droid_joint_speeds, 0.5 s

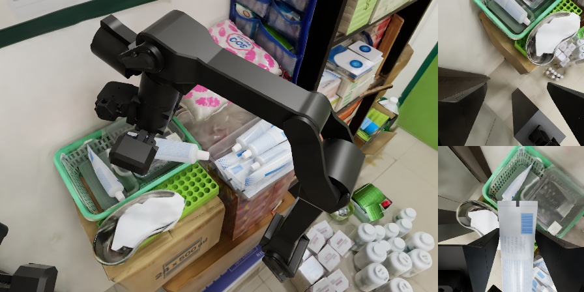R joints 20 86 94 -79 -8 -17, 286 -102 229, 26 24 -94, 62 -78 -3, 45. L joints -7 64 70 -76 15 35, 212 160 200, 30 -29 -91, -71 -71 0, 86. Camera -60 -5 657, 48 -38 -79, -62 -78 0

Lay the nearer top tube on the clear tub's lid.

[-0.11, 0.80, 0.57, 0.07, -0.09, -0.89, 1.00, 0.00, 0.00, 0.00, 0.00, 0.00, 0.00, 0.00]
